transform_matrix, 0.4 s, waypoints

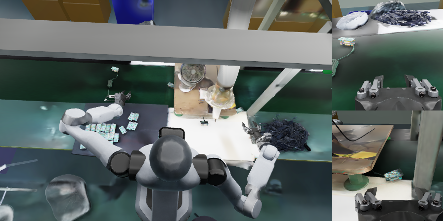R 416 -589 76, 90 12 -42, 14 -99 0, 80. L 660 349 43, 87 -9 -49, -11 -99 -1, 46. Camera -146 21 1279, 46 0 -89, 4 -100 2
right matrix: 0.415 0.136 0.900 0.416 0.059 -0.991 0.122 -0.589 0.908 0.003 -0.419 0.076; gripper: 0.080
left matrix: 0.482 -0.110 0.869 0.660 -0.059 -0.994 -0.093 0.349 0.874 -0.006 -0.485 0.043; gripper: 0.046

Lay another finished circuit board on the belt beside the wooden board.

right matrix: 0.407 0.110 0.907 0.440 0.045 -0.994 0.100 -0.584 0.912 0.000 -0.410 0.060
left matrix: 0.436 -0.234 0.869 0.679 -0.106 -0.972 -0.208 0.225 0.894 -0.002 -0.448 0.042; gripper: 0.065
